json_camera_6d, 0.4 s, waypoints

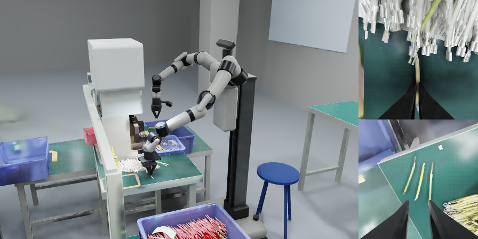R -157 -23 2206, 0 94 35, -1 35 -94, 23. L -149 276 1612, 0 94 34, 87 -17 46, 3. Camera 824, 0 -94 -34
{"right": {"position": [-0.157, -0.023, 2.206], "rotation": [1.000, 0.007, -0.007, -0.009, 0.351, -0.936], "gripper": 0.023}, "left": {"position": [-0.149, 0.276, 1.612], "rotation": [-0.492, -0.297, 0.818, 0.871, -0.166, 0.463], "gripper": 0.003}}

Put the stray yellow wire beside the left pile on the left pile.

{"right": {"position": [-0.158, -0.023, 2.205], "rotation": [1.000, 0.007, -0.007, -0.009, 0.351, -0.936], "gripper": 0.024}, "left": {"position": [-0.141, 0.275, 1.598], "rotation": [-0.493, -0.298, 0.817, 0.870, -0.167, 0.464], "gripper": 0.000}}
